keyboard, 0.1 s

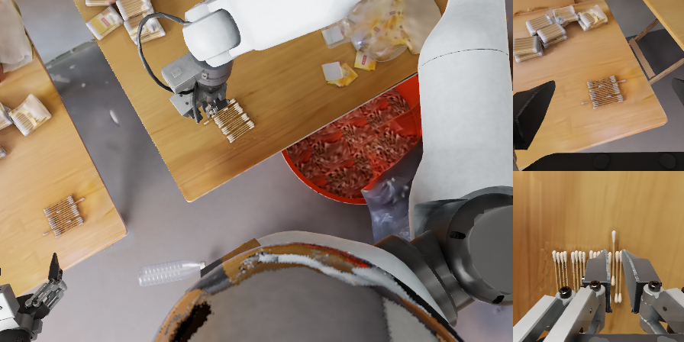R -107 944 333, -13 99 -10, -59 1 81, 14. L -401 804 11, -21 55 81, 97 0 25, 98. Camera 1006, 0 98 21, 100 0 0

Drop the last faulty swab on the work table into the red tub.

R> d1
